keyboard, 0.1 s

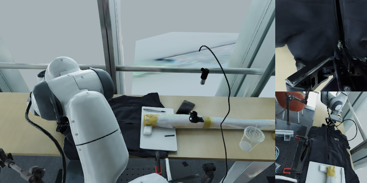R -419 908 694, 0 100 -1, -4 -1 -100, 10. Camera 978, 0 70 71, 100 0 0

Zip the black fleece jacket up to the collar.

> z23
